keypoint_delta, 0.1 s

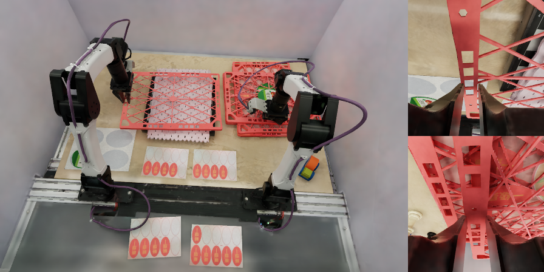R 339 813 502, 1 100 -2, 2 2 100, 25. L -312 775 570, -1 100 2, 100 1 1, 20. Camera 867, 2 89 46, 100 -2 0

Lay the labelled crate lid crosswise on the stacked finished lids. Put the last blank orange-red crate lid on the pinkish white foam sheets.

R500504506500501521498499488 L498530500487499492515500494
